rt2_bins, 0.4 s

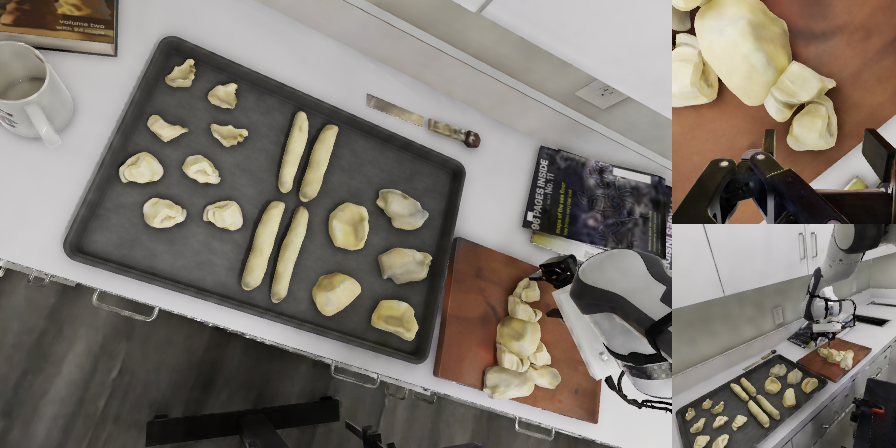R 445 -413 80, 8 -6 -99, 91 41 5, 68. Camera 449 200 724, 19 -32 -93, -7 -95 32

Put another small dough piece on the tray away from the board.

0 129 127 113 128 128 128 58
